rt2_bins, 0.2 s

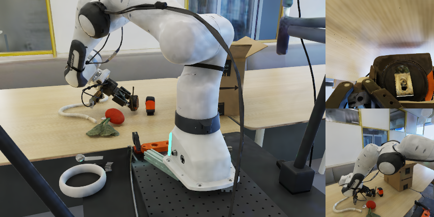R 582 75 40, -27 -76 -60, 94 -35 2, 68. Camera -664 275 489, 90 -25 -35, -26 -96 0

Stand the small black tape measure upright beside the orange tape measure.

0 128 128 128 128 128 128 175
